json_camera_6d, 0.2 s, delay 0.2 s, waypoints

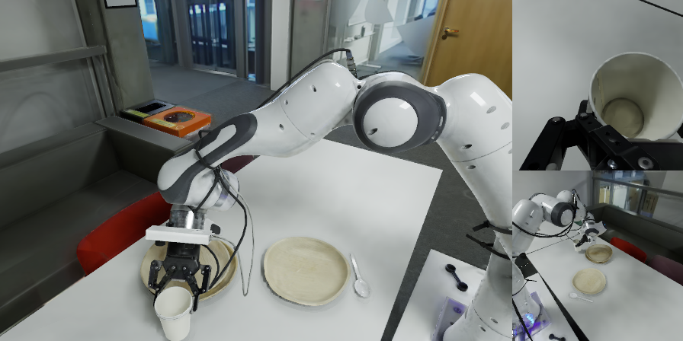R -178 308 707, -8 96 -27, -100 -7 7, 73. Camera 727, 0 -86 -51
{"arm": {"position": [-0.178, 0.308, 0.707], "rotation": [-0.053, -0.274, -0.960, -0.995, -0.066, 0.074], "gripper": 0.073}}

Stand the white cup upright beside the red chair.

{"arm": {"position": [-0.184, 0.334, 0.724], "rotation": [-0.110, -0.254, -0.961, -0.988, -0.076, 0.133], "gripper": 0.074}}
